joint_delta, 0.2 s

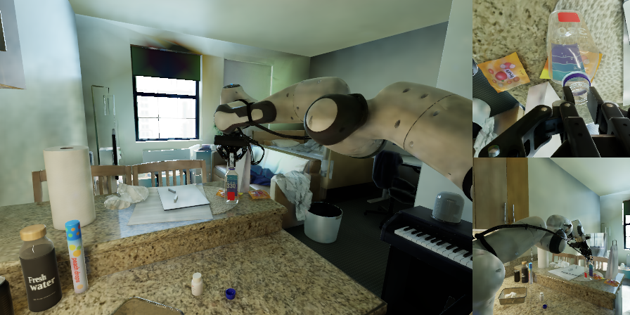R joints -5 63 20 -35 -32 114 44, 877 -14 312, 30 -19 -93, 53 85 0, 22. Camera -4 465 539, 85 -49 -19, -49 -87 3

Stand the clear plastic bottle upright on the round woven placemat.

R511528491537508501495478
